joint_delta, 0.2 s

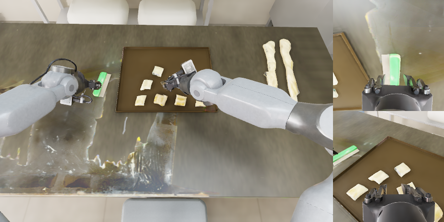R joints 48 62 -95 85 120 -22 12, 686 5 93, 56 42 -71, 60 -80 0, 39. L joints 125 46 -67 -78 57 -27 9, 694 322 50, 55 -10 -83, 18 98 0, 49. Camera 143 9 843, 47 -1 -88, 0 -100 1

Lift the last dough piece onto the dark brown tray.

R500500500500500500500501 L456475503460496482518501
